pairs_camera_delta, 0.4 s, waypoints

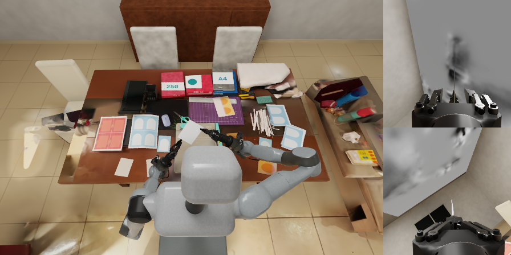R 56 10 1141, -91 -38 -15, 3 -43 90, 2. L -65 87 1185, 57 -74 -36, -3 42 -91, 45. Camera 1398, 0 -49 -87

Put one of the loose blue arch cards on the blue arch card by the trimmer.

R: rotation rx=+0.0 ry=-0.1 rz=-0.1 grip=-2 | L: position x=+16 y=-19 z=-13 rotation rx=+0.6 ry=+0.1 rz=+0.0 grip=-45
